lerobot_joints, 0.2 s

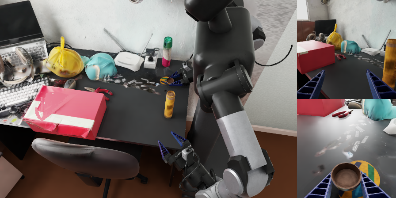R joints 41 -25 18 -92 7 -39 -77, 179 -214 20, 91 33 -24, 34 -94 0, 44. L joints 29 57 -40 -84 16 -80 86, 149 237 160, 72 -67 18, -68 -73 -1, 70. Camera 138 743 1092, 10 -60 -79, -99 -17 0
{"right_j1.pos": 41.3, "right_j2.pos": -24.6, "right_j3.pos": 18.0, "right_j4.pos": -91.5, "right_j5.pos": 7.3, "right_j6.pos": -38.7, "right_j7.pos": -77.3, "right_grip.pos": 43, "left_j1.pos": 28.8, "left_j2.pos": 57.3, "left_j3.pos": -39.7, "left_j4.pos": -84.3, "left_j5.pos": 16.4, "left_j6.pos": -79.8, "left_j7.pos": 85.7, "left_grip.pos": 68}

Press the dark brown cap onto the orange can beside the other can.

{"right_j1.pos": 43.8, "right_j2.pos": -25.9, "right_j3.pos": 17.6, "right_j4.pos": -96.4, "right_j5.pos": 7.2, "right_j6.pos": -36.5, "right_j7.pos": -76.8, "right_grip.pos": 0, "left_j1.pos": 28.8, "left_j2.pos": 57.3, "left_j3.pos": -39.7, "left_j4.pos": -84.3, "left_j5.pos": 16.4, "left_j6.pos": -79.8, "left_j7.pos": 85.7, "left_grip.pos": 69}
